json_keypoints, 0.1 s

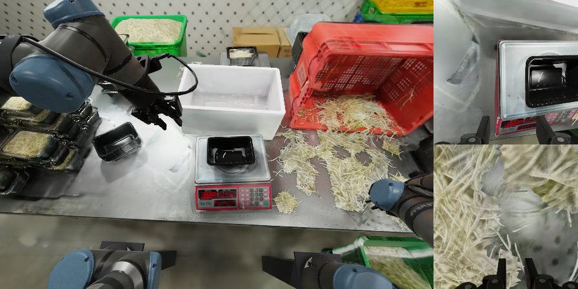R 252 -589 49, 3 2 -100, -87 -50 -3, 22. L 395 151 327, 3 -30 -95, 6 -95 31, 50. Camera 78 -9 742, 52 4 -86, 5 -100 -2
{"right": {"points": [248.1, -590.8, 168.8, 269.8, -578.5, 49.6, 233.5, -599.4, 48.2]}, "left": {"points": [392.1, 187.7, 441.3, 397.5, 117.9, 337.8, 393.0, 184.5, 316.4]}}

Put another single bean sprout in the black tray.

{"right": {"points": [192.2, -615.7, 152.7, 212.7, -606.5, 32.9, 173.8, -624.1, 32.5]}, "left": {"points": [392.1, 187.9, 441.2, 397.5, 118.0, 337.7, 392.9, 184.3, 316.3]}}
